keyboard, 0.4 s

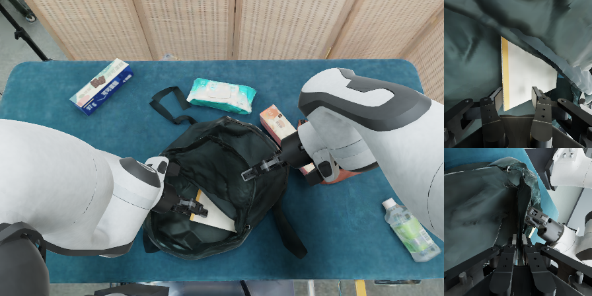R 66 671 201, -75 63 -23, -50 -75 -43, 6. L -74 805 132, 63 76 -16, 74 -65 -17, 42. Camera 841, 0 93 37, 100 0 0

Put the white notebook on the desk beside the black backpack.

R> x5 L> x42
